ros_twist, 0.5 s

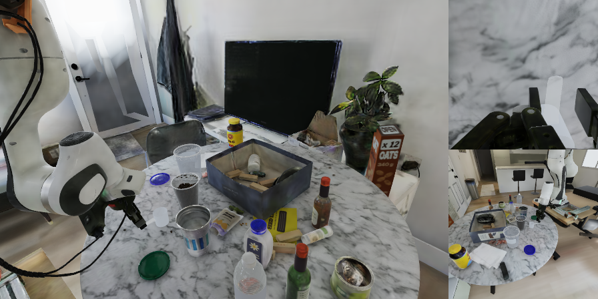R 367 167 57, 25 9 -96, 16 98 13, 35. Camera 136 -418 574, 66 59 -46, 64 -77 -7

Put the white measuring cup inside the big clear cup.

twist: {linear: {x: 0.005, y: 0.001, z: -0.023}, angular: {x: 0.00, y: 0.00, z: 0.00}}
gripper: {position: 0.035}
